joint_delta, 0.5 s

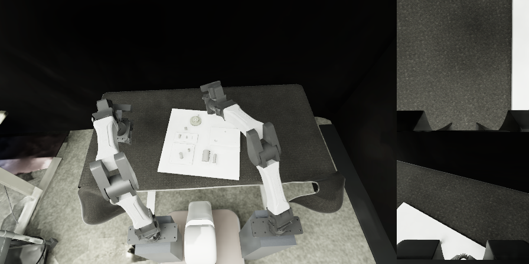R joints 22 133 109 -15 3 3, 567 -23 88, 74 25 -62, 31 -95 0, 13. L joints 19 103 90 -58 10 26, 359 365 138, 37 -5 -93, -14 -99 0, 33. Camera -164 48 996, 55 -1 -84, -5 -100 -3

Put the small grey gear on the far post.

R550587625460575576487
